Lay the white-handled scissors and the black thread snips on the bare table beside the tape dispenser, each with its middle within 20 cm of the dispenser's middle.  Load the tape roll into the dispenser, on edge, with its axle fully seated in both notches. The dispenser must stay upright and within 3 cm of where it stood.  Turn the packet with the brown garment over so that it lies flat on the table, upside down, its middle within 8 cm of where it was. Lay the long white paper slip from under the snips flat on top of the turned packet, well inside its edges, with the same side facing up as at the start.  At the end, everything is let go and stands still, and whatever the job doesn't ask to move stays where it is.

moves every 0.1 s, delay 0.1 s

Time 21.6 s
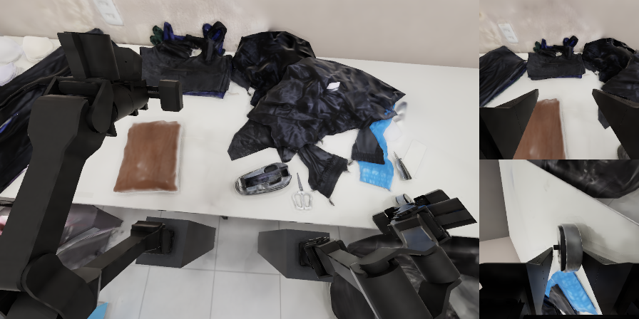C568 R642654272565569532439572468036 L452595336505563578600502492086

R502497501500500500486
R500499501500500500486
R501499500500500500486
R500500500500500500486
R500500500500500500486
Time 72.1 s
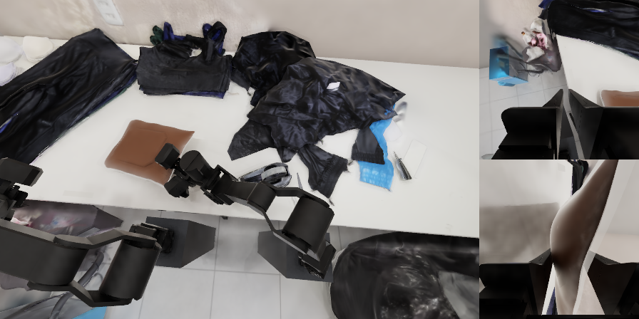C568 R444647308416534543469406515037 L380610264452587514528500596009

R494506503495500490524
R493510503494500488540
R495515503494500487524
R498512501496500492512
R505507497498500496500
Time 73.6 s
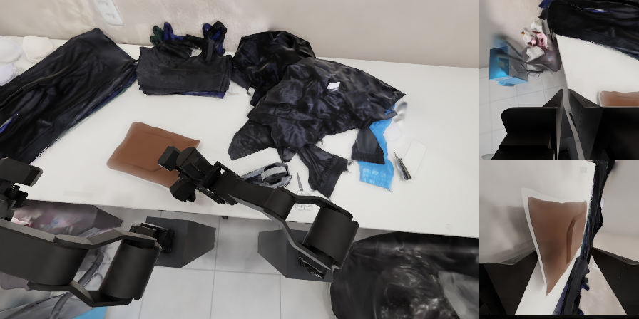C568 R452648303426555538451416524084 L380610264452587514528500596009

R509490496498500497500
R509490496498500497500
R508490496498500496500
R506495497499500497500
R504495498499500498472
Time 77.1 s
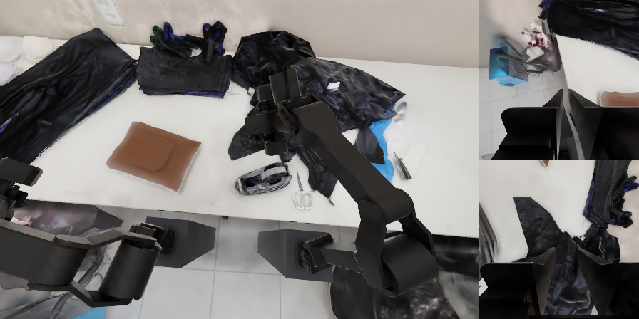C568 R524629334476583551483445582034 L380610264452587514528500596009

hold
hold
hold
R504500502499501500500
R514501507497505500500
R531503515495512500500
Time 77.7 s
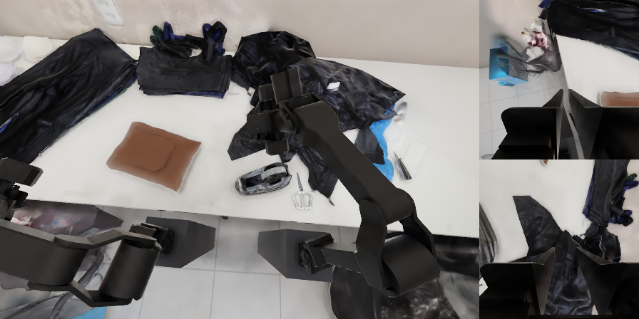C568 R525628334477583551484445582034 L380610264452587514528500596009

R548504522493518500500
R564506524492523500500
R578508523490528501500
R590509518489531502500
R600511509487534503500
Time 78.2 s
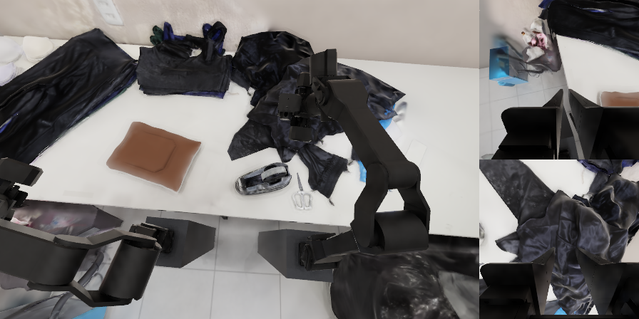C568 R555632344493590544517458589034 L380610264452587514528500596009

R608513498487536503500
R610514486487537504500
R609516474488537505500
R606515463489537506500
R597516453490535506500
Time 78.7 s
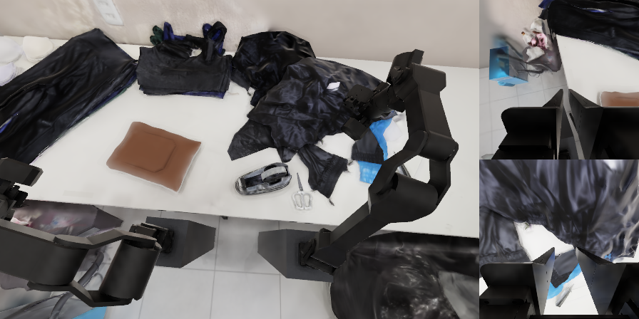C568 R609639338508597522571479567034 L380610264452587514528500596009

R586515447490533507500
R573514444491530507500
R558511447493526506500
R544510454495521504500
R531508465497515503500
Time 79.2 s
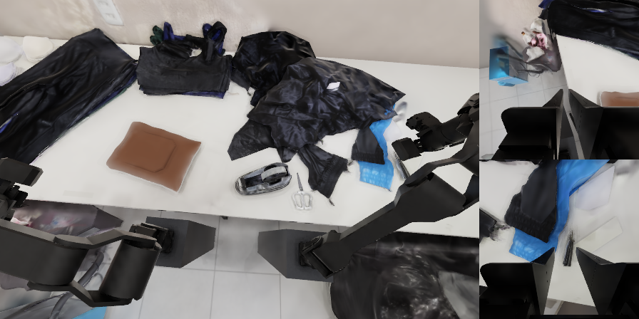C568 R648647310503600502598496520034 L380610264452587514528500596009

R518505479498509502500
R507502491499503501500
R501500499
hold
hold
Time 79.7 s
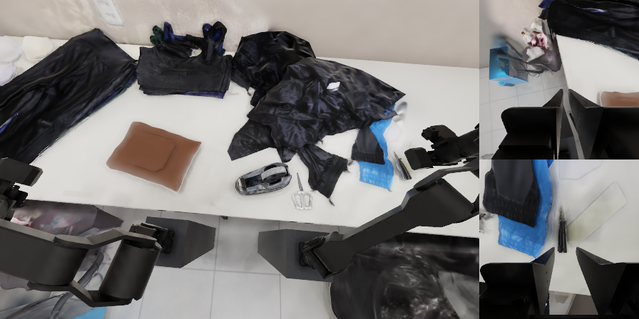C568 R653648304501600500599499513034 L380610264452587514528500596009

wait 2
R500506500
R500512500500501500500
R499513500
R500512501
R500513502
R500513501500501500500
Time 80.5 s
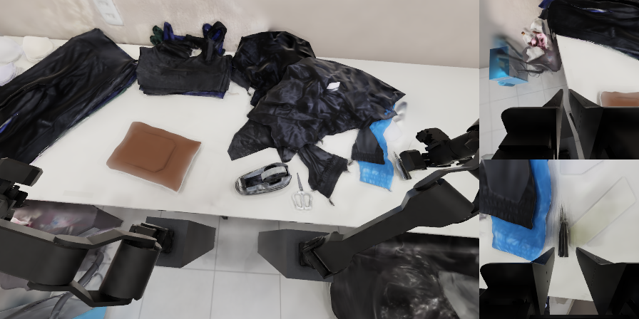C568 R653653304502600500599498513034 L380610264452587514528500596009

R500513500
R500514500500501500500
R500513501
R500512501500501500500
R500514500
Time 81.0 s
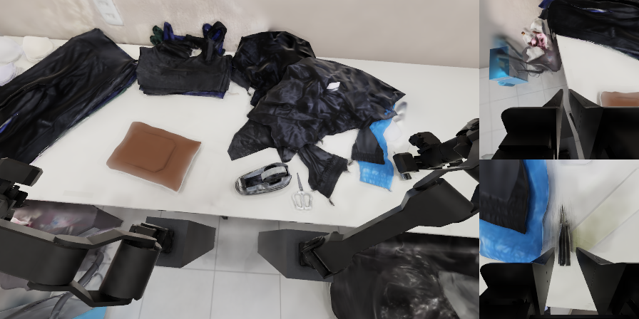C568 R652660304502600501599498511034 L380610264452587514528500596009

R500510501
R499505500500501500494
R500501500500501500494
R500500500500501500488
R501499501500500500488
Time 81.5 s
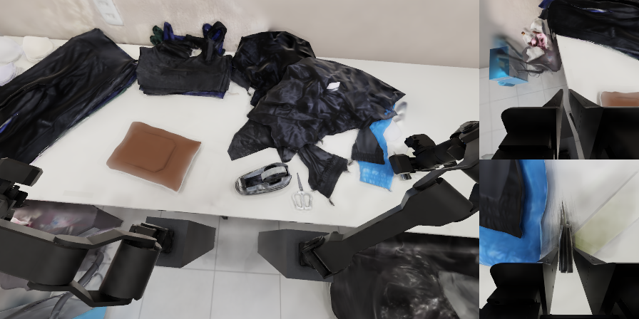C568 R652663305502600500600498510024 L380610264452587514528500596009

R500500500500500500488
R500500500500500500489
R500501500500500500490
R500500500500500500490
R500500500500500500494
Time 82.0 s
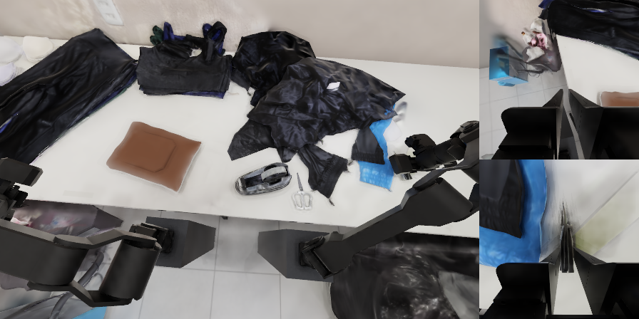C568 R652663305502600500600498510017 L380610264452587514528500596009

R500500500500500500494
R500494499500500500494
R500488500500500500504
R500485500
R500484500
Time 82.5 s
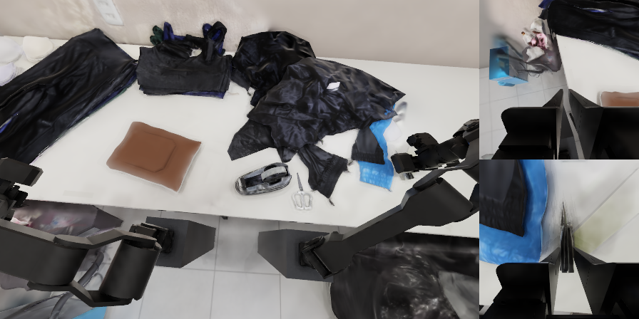C568 R652660305501600500600499510017 L380610264452587514528500596009

R500489500
R500489500
R500487500
R499485499
R499484500
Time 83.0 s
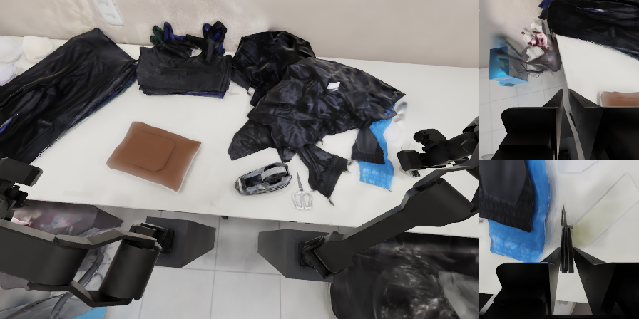C568 R652653304501600500600499510017 L380610264452587514528500596009

R500486500
R500486500
R500486500
R500491500
R500496500
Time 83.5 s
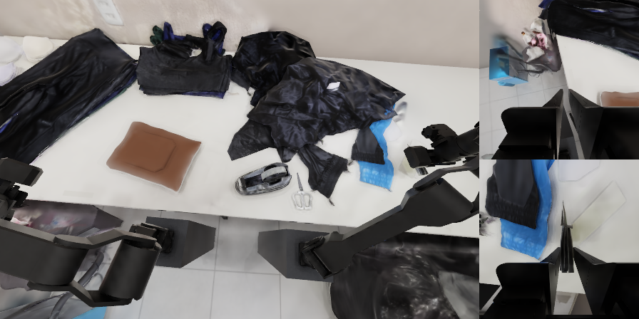C568 R652646305501600500600499510017 L380610264452587514528500596009

hold
hold
R494499504500498500500
R479497516500492500500
R458495531500483500500
R437494541500475500500
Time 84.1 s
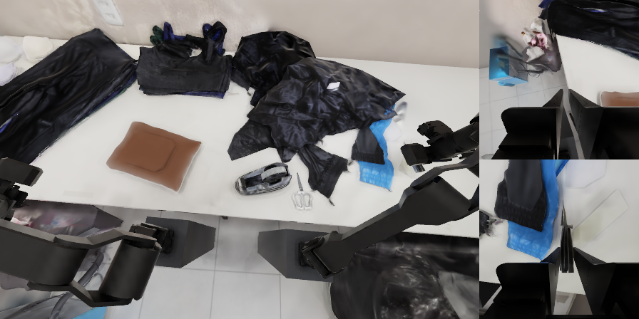C568 R644646310501600500598499520017 L380610264452587514528500596009

R420493543500470500500
R406493538500466500500
R399494528500464500500
R397495517500463500500
R401498505500465500500
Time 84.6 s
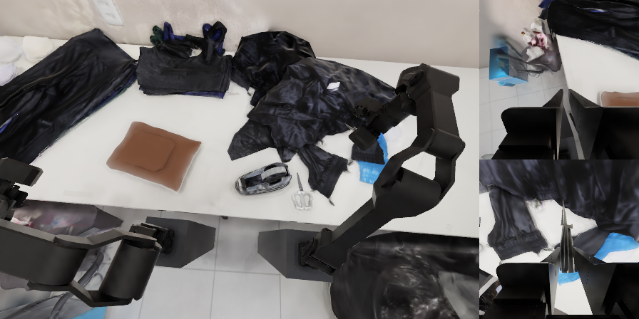C568 R598642328501600501570499571017 L380610264452587514528500596009

R412499494500468499500
R428500488500472500500
R447500487500479500500
R470500491500488500500
R488500496500495500500
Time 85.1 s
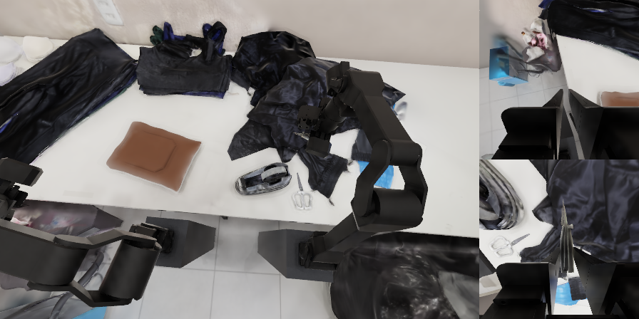C568 R565642324500600501534499594017 L380610264452587514528500596009

R498500499
hold
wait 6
R495501501500498500500
R481502504500492500500
R460505506500484500500
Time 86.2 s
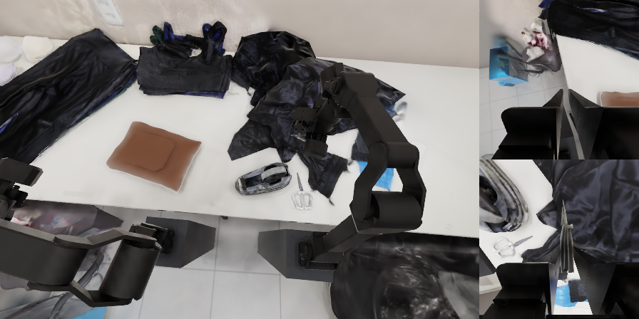C568 R563642324500600501531499595017 L380610264452587514528500596009

R441507505500476500500
R427509500500470500500
R416510493501466499500
R410512484500464499500
R409512474500463500500
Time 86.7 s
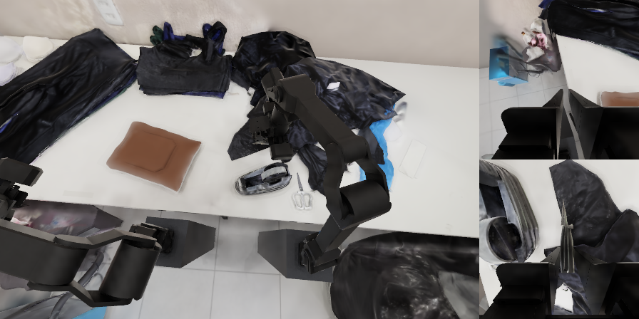C568 R525647322500600502478499598017 L380610264452587514528500596009

R415512466500464500500
R425511462500467500500
R438509463500473500500
R455507468501479500500
R474505479500487500500
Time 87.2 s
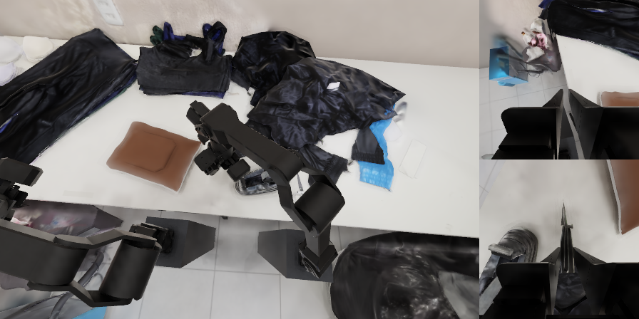C568 R492652306500600501434499575017 L380610264452587514528500596009

R490502492500495500500
R498501499
hold
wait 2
R500506500500500500490
R499512501
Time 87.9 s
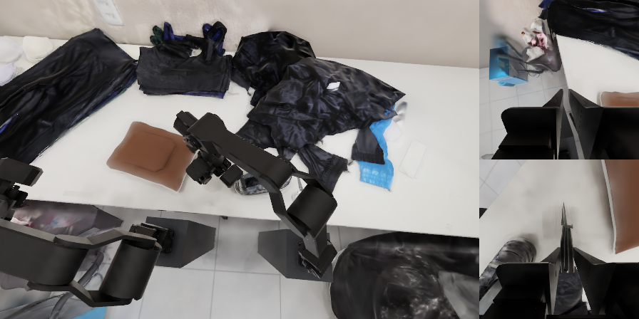C568 R487653303499600501428498570017 L380610264452587514528500596009

R500511500
R500510500
R500512500
R501511501
R500511500
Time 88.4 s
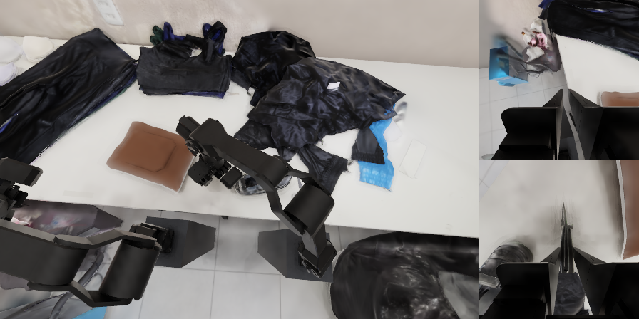C568 R487659303499600501428499570017 L380610264452587514528500596009

R500512501
R500508500500500500518
R500503500500500500518
R500500500500500500515
hold
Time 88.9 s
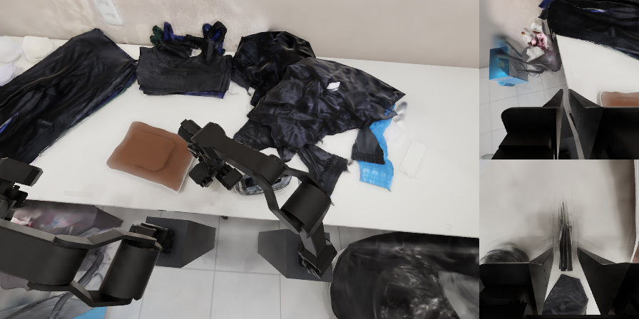C568 R487662303499600501428499570034 L380610264452587514528500596009

hold
hold
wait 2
R500494500
R500488500
R501484500
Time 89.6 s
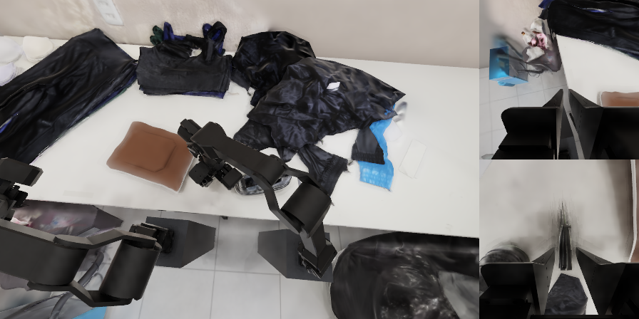C568 R487660303499600502428498570033 L380610264452587514528500596009

R501487500
R501488500500500499522
R500487499500500500522
R500485500500501500511
R501485499
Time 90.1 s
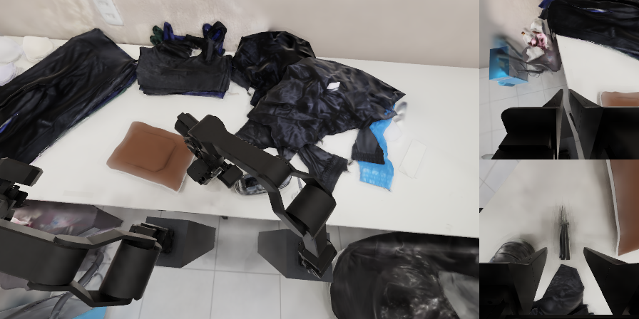C568 R487653303499600501428499570056 L380610264452587514528500596009

R500486500500500500513
R500488500500500500513
R500493500500500500506
R501497500
hold
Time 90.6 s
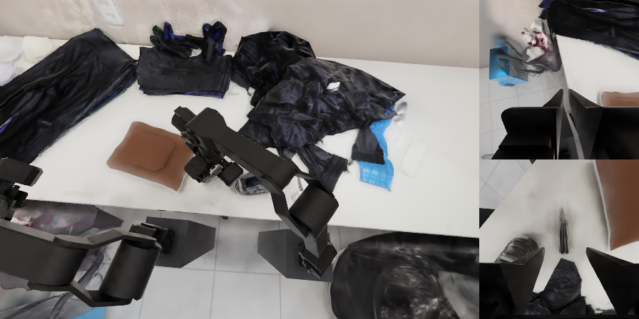C568 R487648303499600501429499570067 L380610264452587514528500596009

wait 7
R504500505500503500500
R515498516501511501500
R532496530501522502500
R549495541501532503500
R564494547502539504500
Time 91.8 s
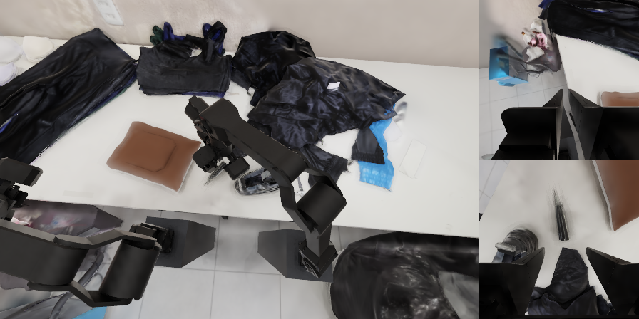C568 R496647311498600502444497583067 L380610264452587514528500596009

R576493546502545504500
R586492541502548504500
R591492533503549505500
R590492524503547505500
R583493514503543504500
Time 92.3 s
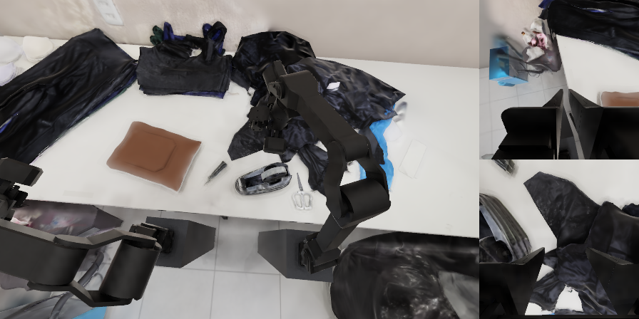C568 R542643332496599511529491595067 L380610264452587514528500596009

R571494506502536503500
R554496501502527503500
R532498499501516502500
R512499499501507500500
hold
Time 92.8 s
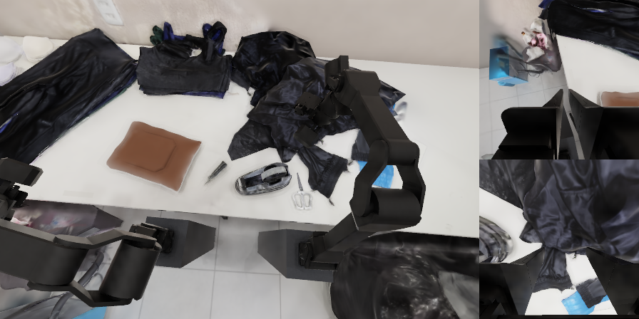C568 R565641333498599515565490576067 L380610264452587514528500596009

hold
hold
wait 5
R506500503500502501500
R523500509501511501500
R547500517502522502500
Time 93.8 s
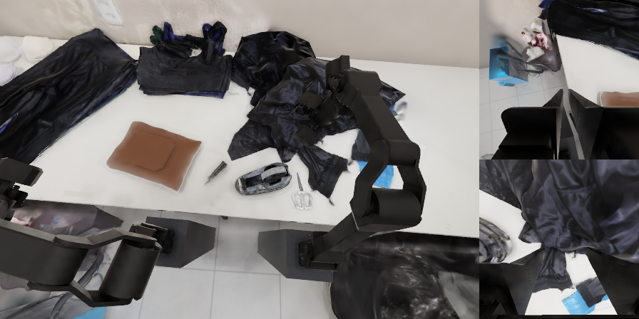C568 R567641334498599515567490573067 L380610264452587514528500596009

R571501520503532503500
R592502517504539503500
R607504508505544504500
R617506495506547504500
R621508480506548504500
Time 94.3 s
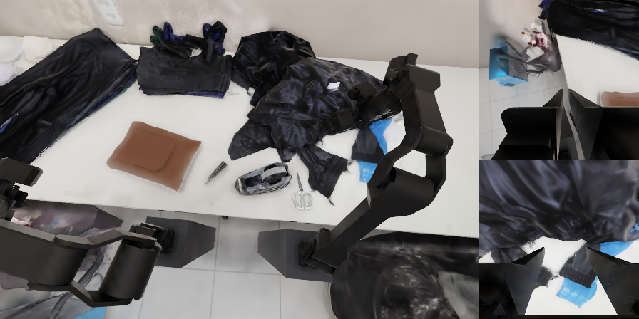C568 R609643340505598521598491519067 L380610264452587514528500596009

R618509466506546503500
R605510458506541502500
R588509455505535502500
R564507461504527502500
R538504475503516501500
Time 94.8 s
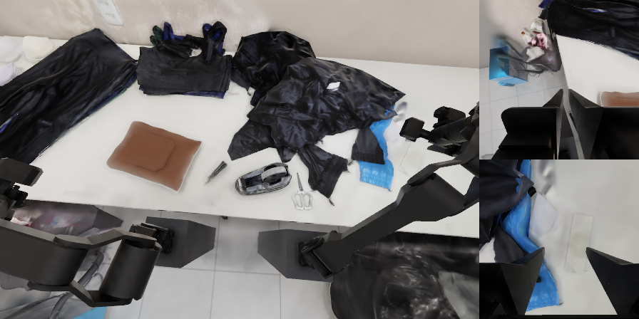C568 R661648321517596522586496449067 L380610264452587514528500596009

R514503490501507500500
R502501500
hold
hold
hold
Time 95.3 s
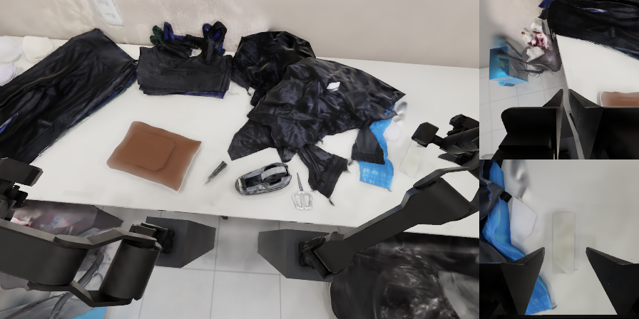C568 R667649317519596522580498441067 L380610264452587514528500596009

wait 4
R501506500
R501512501
R501515502
R502514501501500501500
R502511501
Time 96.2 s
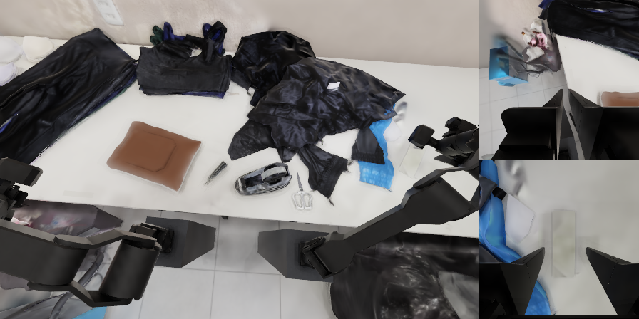C568 R668654317519596522580498440067 L380610264452587514528500596009

R501509501
R501509501
R501508501
R500508501
R500507500
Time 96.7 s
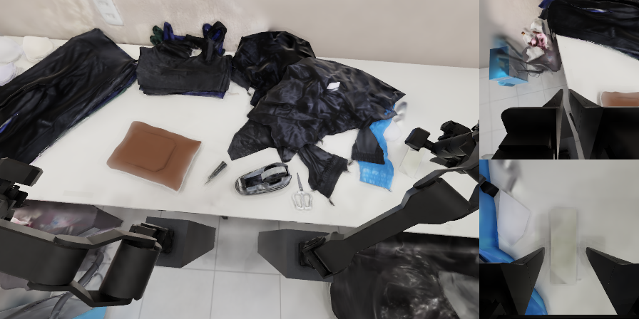C568 R669658317518596522580499440067 L380610264452587514528500596009

R500507500
R501506500
R500505501
R501505501
R500506500
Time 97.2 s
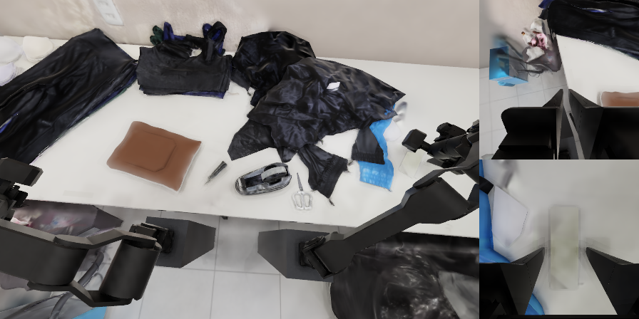C568 R669660318518596522580499440067 L380610264452587514528500596009

R500504500
R500503500
R500504500
R499505501
R500504500
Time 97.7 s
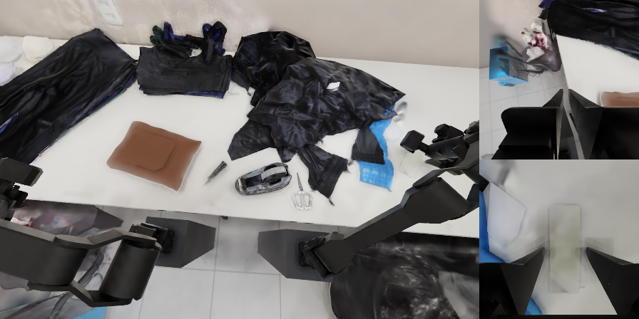C568 R669662318518596522580499440067 L380610264452587514528500596009

R500505500
R500505500
R500506500
R499504500
hold
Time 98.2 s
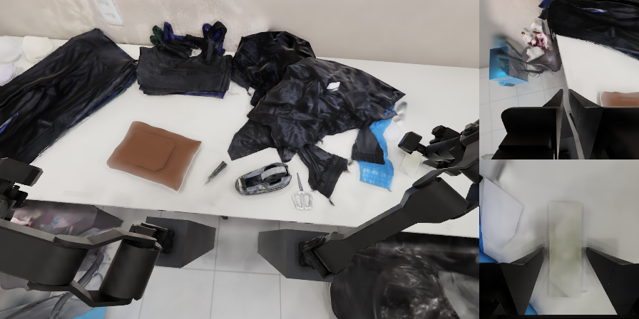C568 R669665318518596522580499440067 L380610264452587514528500596009

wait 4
R500502499
R501504500
R500503500
hold
hold
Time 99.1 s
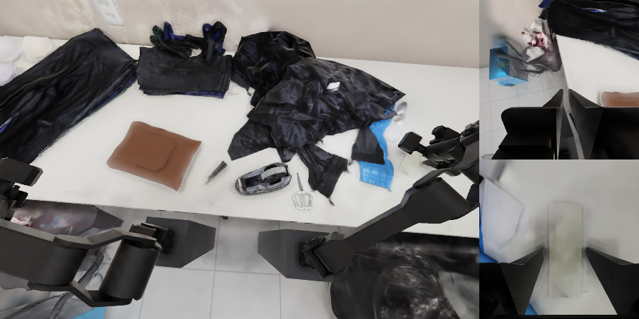C568 R669665318518596523580499440067 L380610264452587514528500596009

hold
hold
R499502501
hold
hold
R500502500
R500502500
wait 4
R500500500
R500500500500501500460
R500501501500501500460
R500501500500500500460
R501500498500500500460
R501500498500500500460
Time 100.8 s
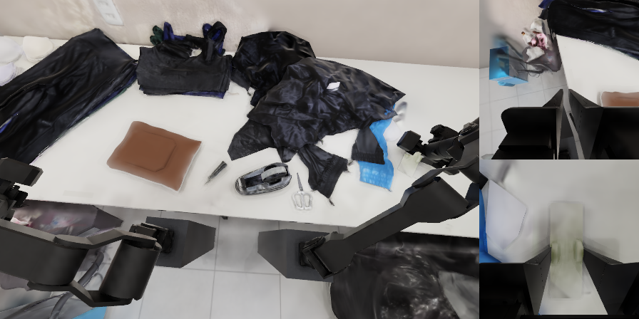C568 R668665319518596524580500440044 L380610264452587514528500596009

R501501498499501500460
R501494499
R501487499
R500484498
R498482501
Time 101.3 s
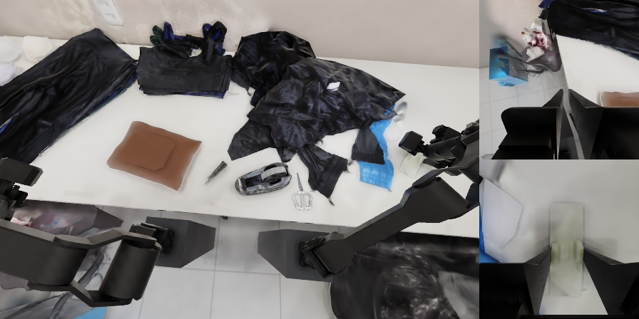C568 R669663317518596521580499440043 L380610264452587514528500596009

R499483502
R500483502
R499483501502500499490
R499481501
R498482501
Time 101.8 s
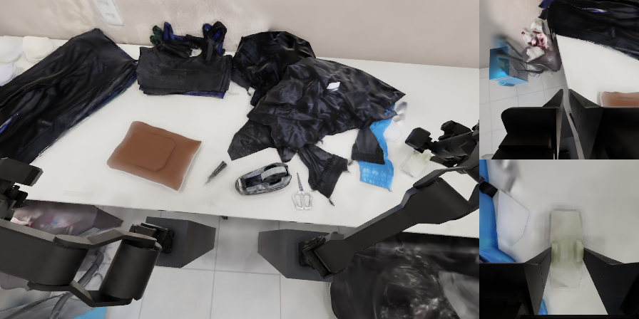C568 R669656317519596522580498440043 L380610264452587514528500596009

R499480502502499498490
R499485501
R499485501
R499483501
R499486502501500499490
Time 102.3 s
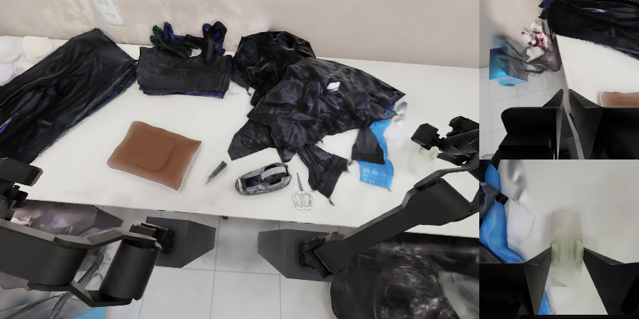C568 R669650317520595523580498440043 L380610264452587514528500596009

R499492501
R499496501
R499497501
R499496502
R500496501
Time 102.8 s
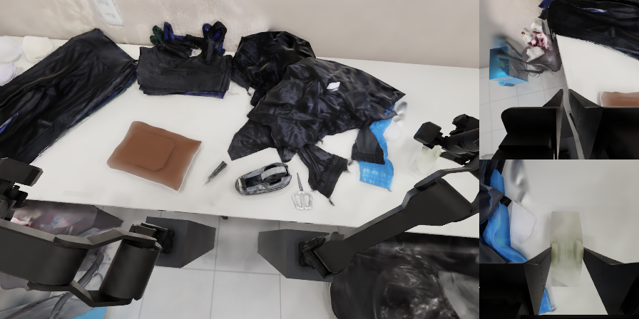C568 R669648317520595524580498440043 L380610264452587514528500596009

R500498500
hold
hold
R495497506501498500490
R484491519501495498490
R465482538502490497490
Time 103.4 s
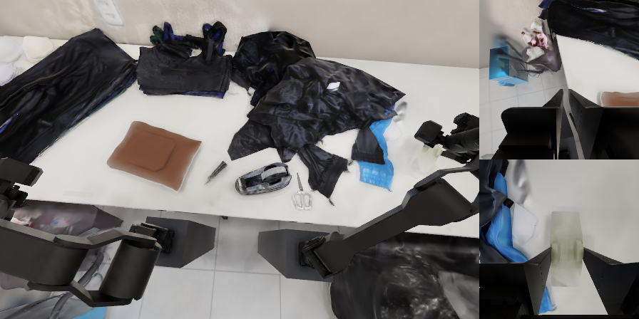C568 R667646319521595525580498441043 L380610264452587514528500596009

R446474554503484496490
R428467562503480496490
R412462564504478496490
R398460560505476496490
R388458552506474496490
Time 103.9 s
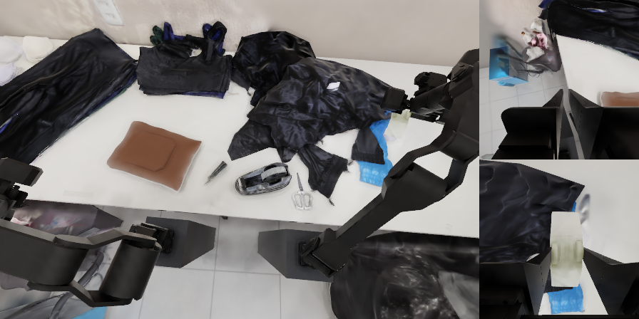C568 R634631348517592536595495469043 L380610264452587514528500596009

R384458539507474496490
R384459526507475497490
R390462513506477498490
R402466503506479498490
R419473496505482499490
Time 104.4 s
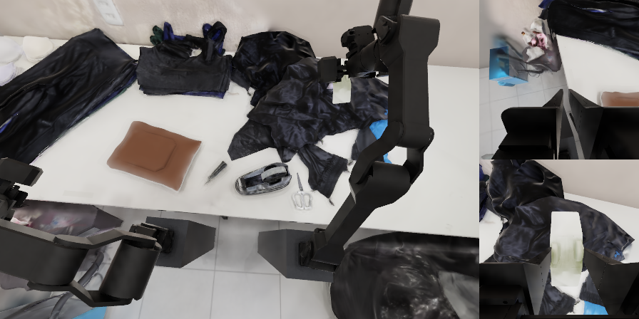C568 R572609363501585552598490514043 L380610264452587514528500596009

R440481494504487500490
R465489495502492500490
R487496497
hold
hold
